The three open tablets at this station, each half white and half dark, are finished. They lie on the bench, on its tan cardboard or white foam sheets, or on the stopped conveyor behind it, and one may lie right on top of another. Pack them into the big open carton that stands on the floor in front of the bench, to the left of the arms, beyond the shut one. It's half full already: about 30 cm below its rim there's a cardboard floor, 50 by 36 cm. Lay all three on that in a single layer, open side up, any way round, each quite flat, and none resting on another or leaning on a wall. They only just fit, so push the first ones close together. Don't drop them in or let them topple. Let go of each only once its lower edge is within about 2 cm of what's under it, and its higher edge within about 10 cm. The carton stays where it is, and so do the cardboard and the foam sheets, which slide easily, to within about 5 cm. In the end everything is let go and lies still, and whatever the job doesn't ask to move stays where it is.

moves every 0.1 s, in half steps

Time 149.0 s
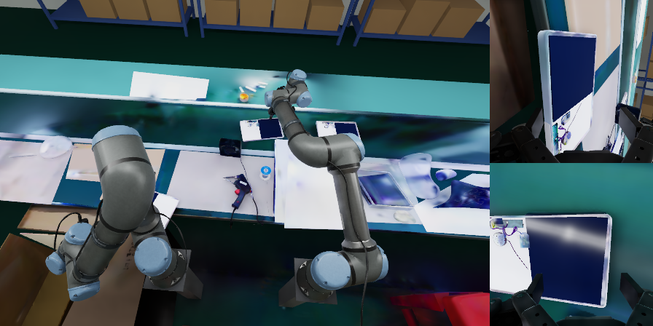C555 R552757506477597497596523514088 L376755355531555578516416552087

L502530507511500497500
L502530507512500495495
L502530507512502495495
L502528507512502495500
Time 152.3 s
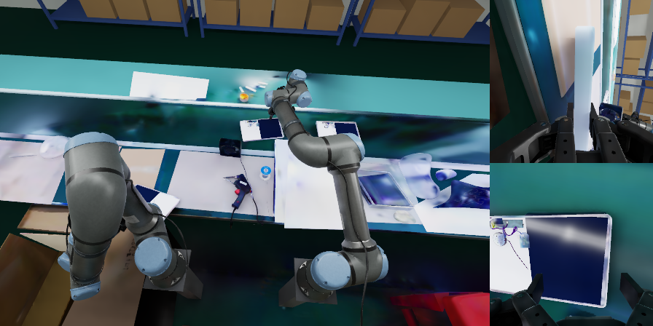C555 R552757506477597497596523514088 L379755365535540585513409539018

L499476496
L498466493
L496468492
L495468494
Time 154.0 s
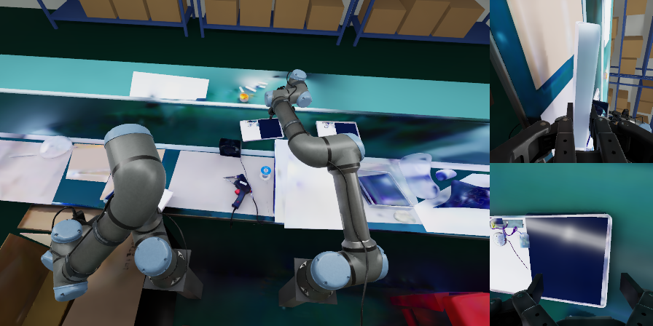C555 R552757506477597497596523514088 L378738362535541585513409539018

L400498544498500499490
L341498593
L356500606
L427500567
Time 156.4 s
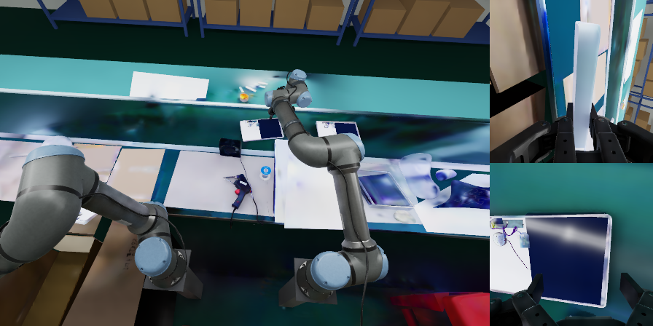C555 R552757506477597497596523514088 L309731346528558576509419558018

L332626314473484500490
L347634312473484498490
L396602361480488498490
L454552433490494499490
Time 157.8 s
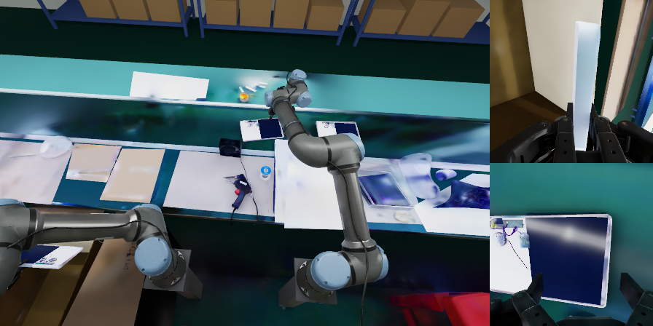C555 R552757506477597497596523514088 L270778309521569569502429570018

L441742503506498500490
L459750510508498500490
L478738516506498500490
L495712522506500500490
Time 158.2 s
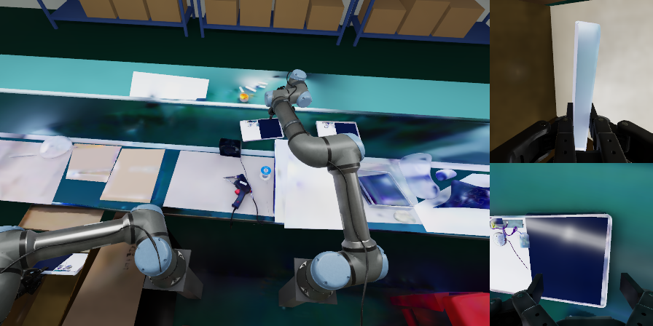C555 R552757506477597497596523514088 L261827311521566573501426567018

L506666521
L507608517
L504548508
L501514503
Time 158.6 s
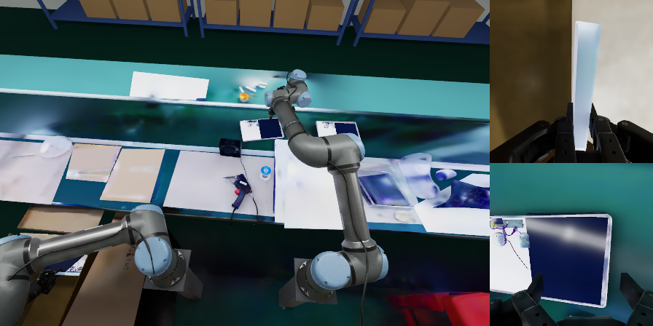C555 R552757506477597497596523514088 L262845313521565573501425566018

hold
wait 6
L499510502504500499490
L499520502506500500490
L500528500509500499490
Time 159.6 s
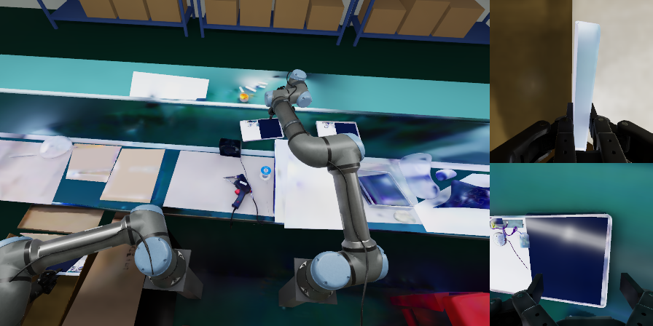C555 R552757506477597497596523514088 L262847314521563575501423564018

L501528498509500499490
L500528500509500499490
L502528501508500500490
L502528501508500500490
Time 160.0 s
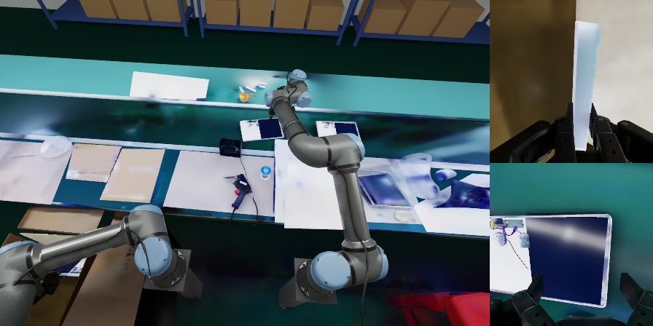C555 R552757506477597497596523514088 L262851314521559578501420560018

L501528498508500500490
L501520504504500499514
L501514511500500500513
L503518511490500499523
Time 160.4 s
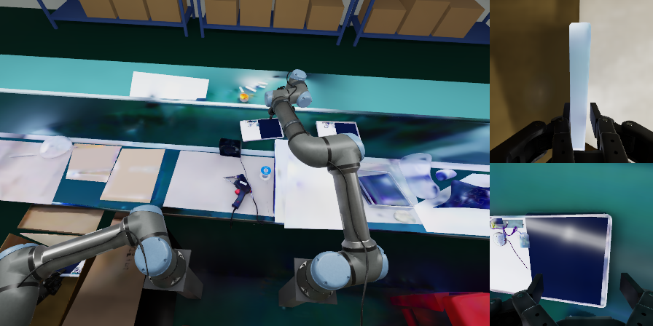C555 R552757506477597497596523514088 L262856314521557579501419558028

L502526507485500500516
L503532503482500498517
L499530502483500501508
L501532504485500500513
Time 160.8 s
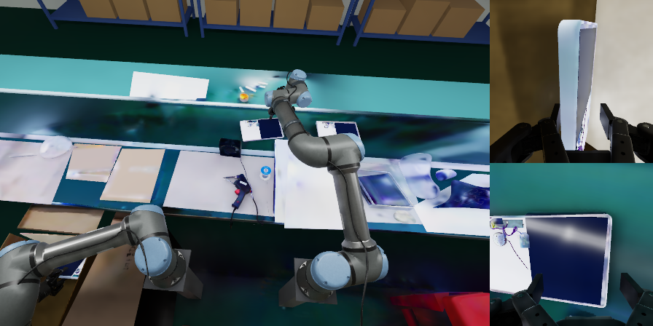C555 R552757506477597497596523514088 L262861315521565573501425566049

L503532505487500500506
L505532506490500499511
L503532505489500501505
L502524494492500500508
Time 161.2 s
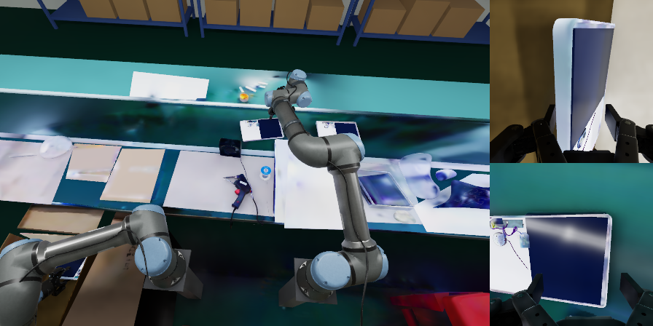C555 R552757506477597497596523514088 L262866316521569569501429571060

L498516485492500500500
L499508477492500500506
L498508474492500500500
L497502470492500500508
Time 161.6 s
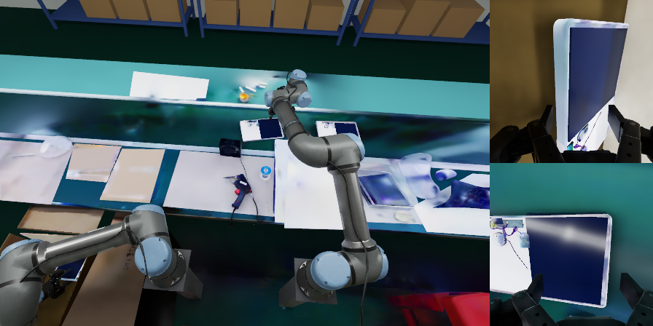C555 R552757506477597497596523514088 L262869312521573565501433575066

L495496469494500500505
L499494477494500500505
L498482487497500501516
L499472496498500499516
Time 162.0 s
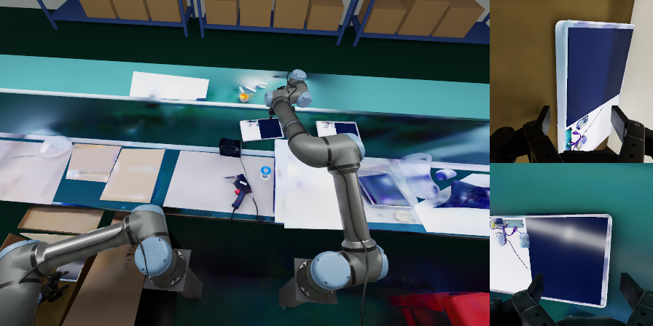C555 R552757506477597497596523514088 L261867308521575563501436577079

L498464499500500500515
L500464500
L500464500
L500464500
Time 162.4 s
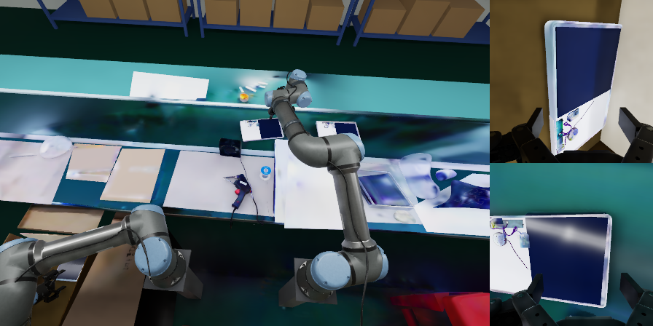C555 R552757506477597497596523514088 L262862308521575563501436577086

L500464500
L500468500
L500480500
L500490500
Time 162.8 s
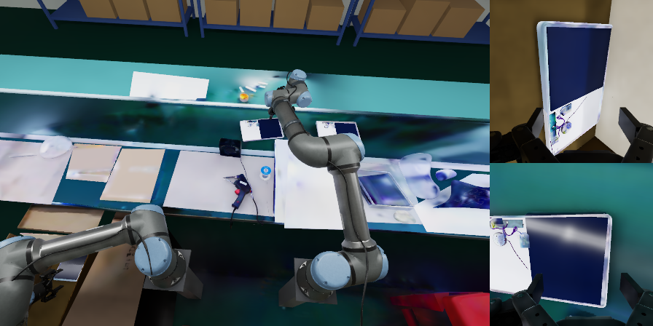C555 R552757506477597497596523514088 L261857308521575563501436577086

hold
hold
hold
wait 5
L499488496
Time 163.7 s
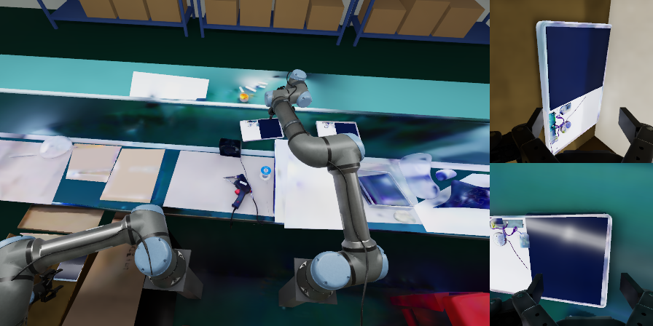C555 R552757506477597497596523514088 L261857308521575563501436577086

L495454482
L495404463
L497352442
L508310433
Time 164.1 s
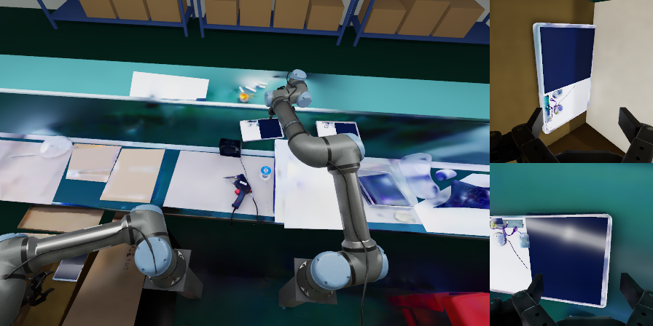C555 R552757506477597497596523514088 L261838302521575563501436577086

L523280427
L543260430
L564250436
L585250449
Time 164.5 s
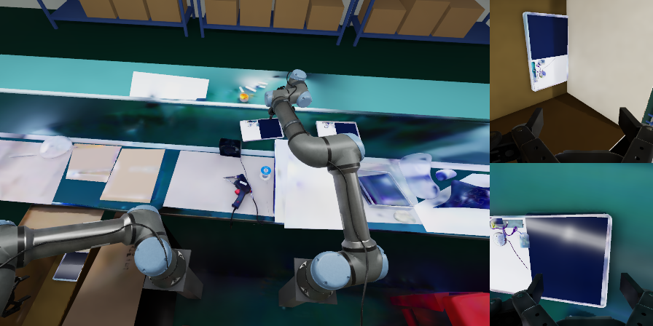C555 R552757506477597497596523514088 L269794290521575563501436577086

L604260461
L617280475
L619306489
L613338501
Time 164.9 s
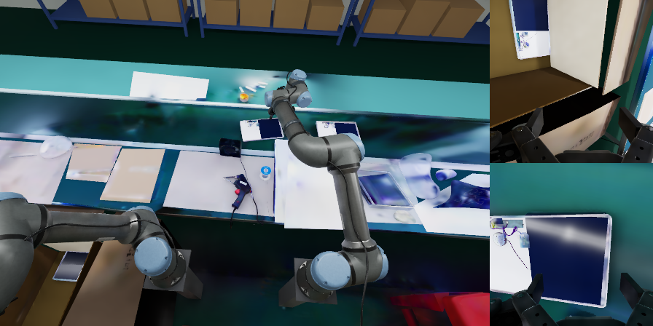C555 R552757506477597497596523514088 L290755286521575563501436577086

L600370508
L579408510
L550444507
L522478503
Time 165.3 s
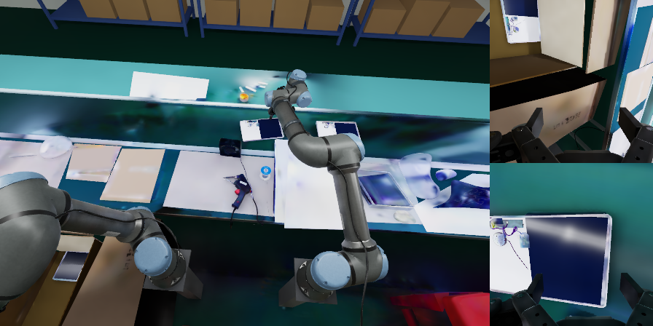C555 R552757506477597497596523514088 L303739287521575563502436577086

L506494500
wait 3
L498502508
L494506532498506499500
L487510569494512498500
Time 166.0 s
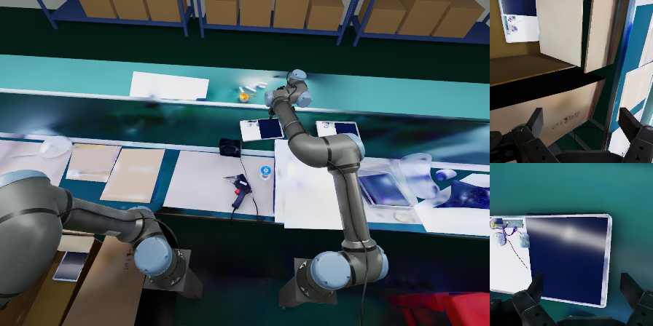C555 R552757506477597497596523514088 L303739289521575562502436577086

L483512610490520497500
L485516644486526498500
L493518672485532500500
L505520694483534501500
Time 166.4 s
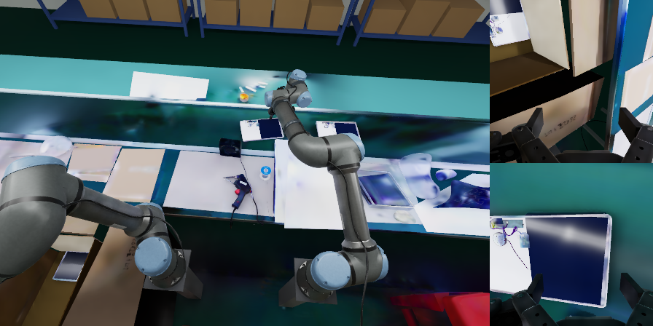C555 R552757506477597497596523514088 L300741313531579552513442580086

L518518711483536501500
L536520723482536503500
L555520727484538505500
L574520722485538508500
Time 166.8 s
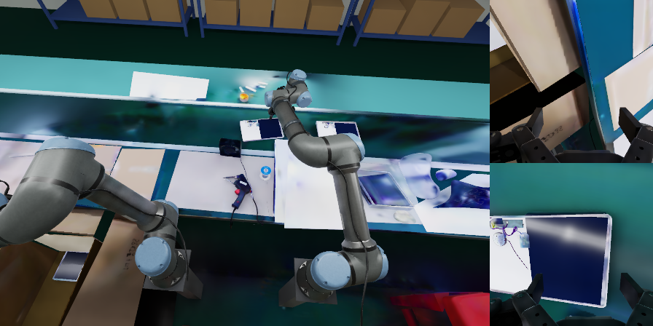C555 R552757506477597497596523514088 L307745357540586533536452580086

L589516712484536510500
L601516695486534510500
L607514674489530509500
L603510647493526508500
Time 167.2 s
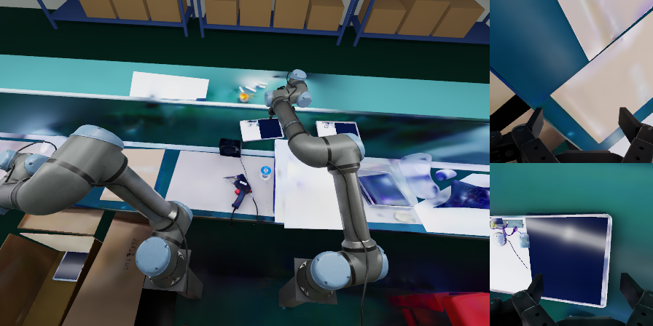C555 R552757506477597497596523514088 L325747392540590518555461574086

L592508616496522507500
L574508586496516507500
L549504553496510505500
L523502522
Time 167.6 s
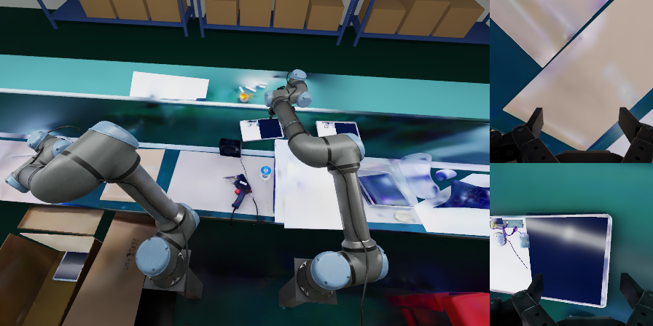C555 R552757506477597497596523514088 L338749406538592512563465569086

L505500506
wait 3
L501500511
L512500537499504502500
L526500579499510504500
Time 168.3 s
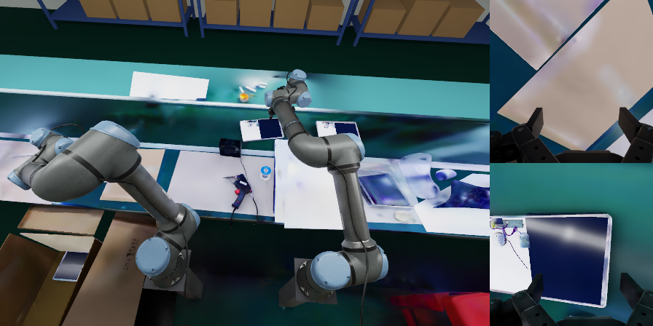C555 R552757506477597497596523514088 L339748410537592511564466569086

L548502624498516506500
L573502663498522508500
L607504694499524510500
L645506715500528513500
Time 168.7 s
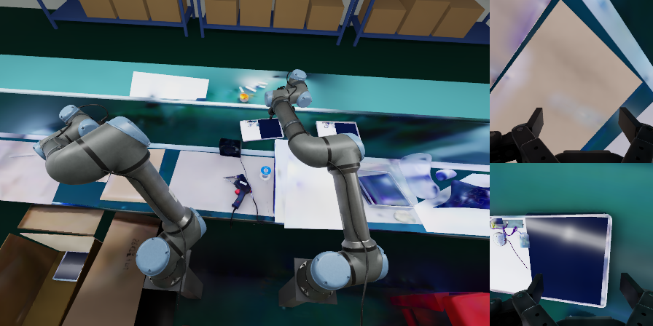C555 R552757506477597497596523514088 L354749440533594505575471559086

L688510726501528511500
L732514725503530511500
L661510642502520507500
L687512631504520508500
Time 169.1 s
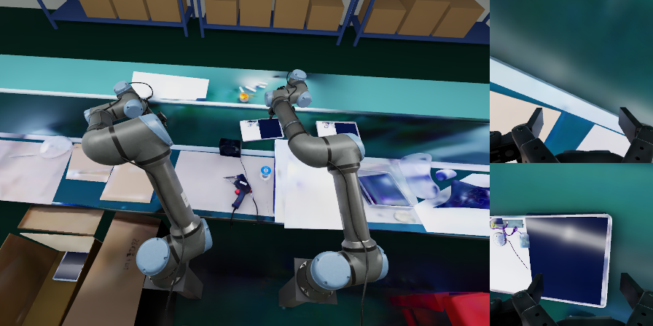C555 R552757506477597497596523514088 L388750474528596502585475546086

L734514631504522508500
L713512616505520506500
L721514590505520506500
L756516579505522504500
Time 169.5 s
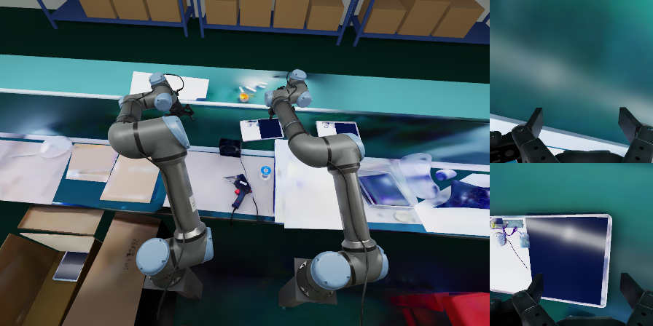C555 R552757506477597497596523514088 L419752491525597501590477537086

L730516567505518504500
L722516542505516504500
L735518525506516502500
L709512521506516502500
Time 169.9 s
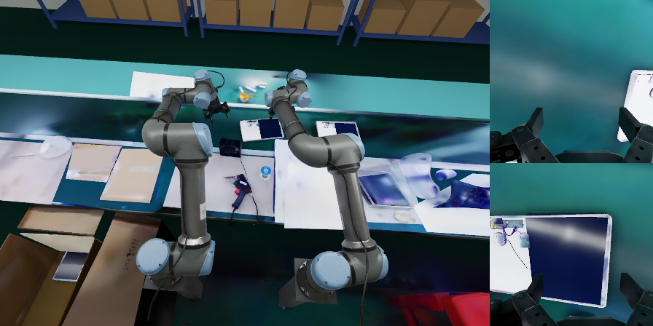C555 R552757506477597497596523514088 L473755503522597502595478522086

L679514503504512501500
L669512494504512501500
L696514488504514499500
L617510486503508499500
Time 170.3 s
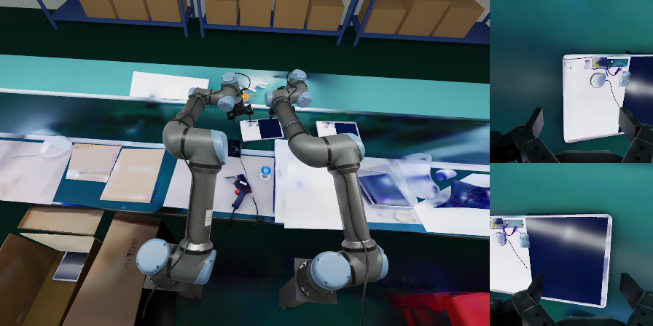C555 R552757506477597497596523514088 L503757502522597503596477514086

L552506493
L513502500
hold
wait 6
R499512502 L500512500
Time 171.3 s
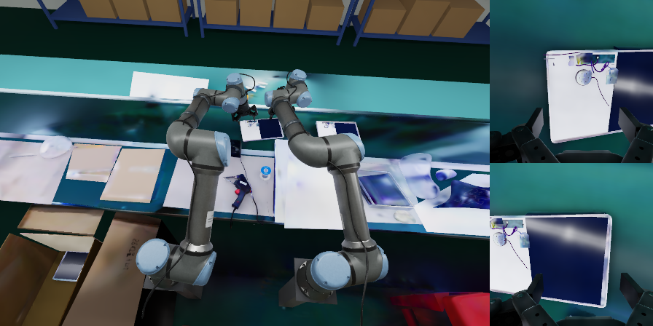C555 R552757506477597497596523514088 L507758501523597503596477514086

R499524504 L499524502
R499534504 L501532504
R499534502 L499532502
R497532501 L499530502
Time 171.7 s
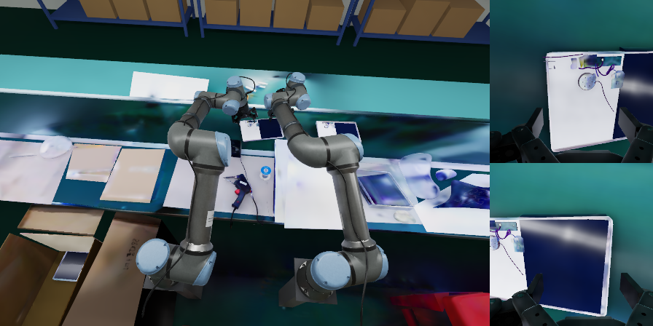C555 R552762507477597497596523514088 L507763502523597503596477514086

R497528503 L499526502
R497522501 L499520502
R499520502 L499516502
R499516502 L500516500
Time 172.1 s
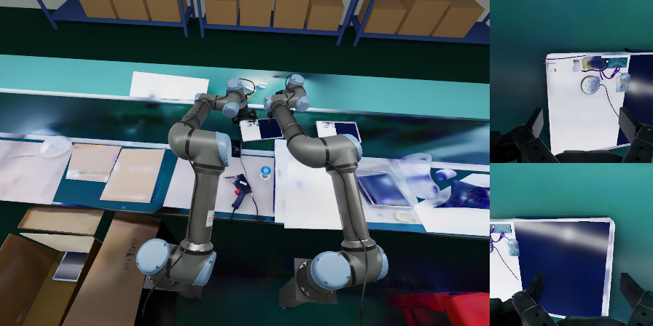C555 R551766508477597497596523514088 L507766502523597503596477514086

R500520500 L500518500
R498518499 L500516500
R498520499 L500516500
R498516499 L500514500
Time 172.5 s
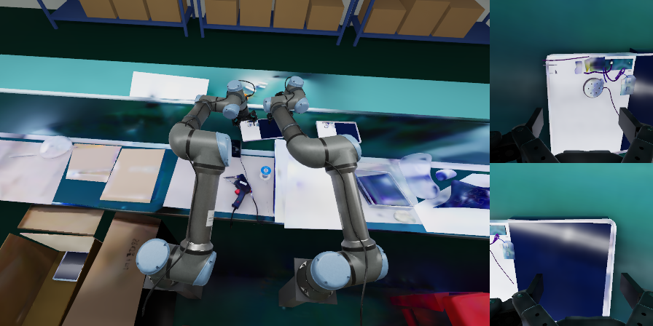C555 R551768508477597497596523514088 L507769502523597503596477514086

R501514498 L500512500
R501512498 L500510500
R501514498 L500510500
R500514500 L500510500
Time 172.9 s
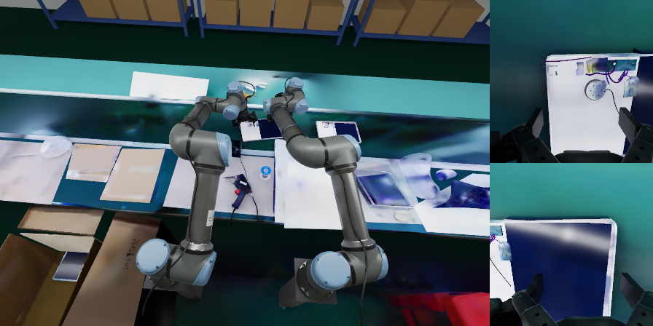C555 R551770508477597497596523514088 L507770502523597503596477514086

R500512500 L501510498
R500512500 L501510498
R498508499 L501508498
R498508499 L500508500
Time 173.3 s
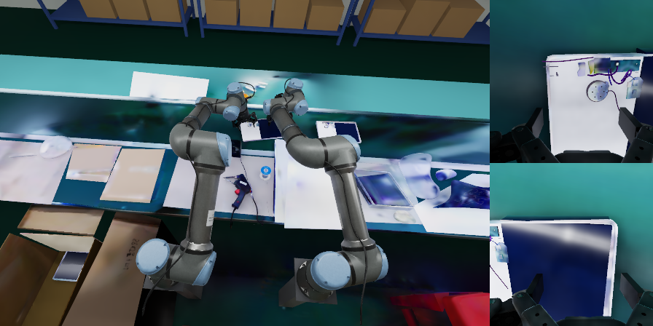C555 R551771508477597497596523514088 L507772502523597503596477514086

R497508497 L503506499
R496504499 L504504499
R496504499 L506502500
R496500499 L506502500
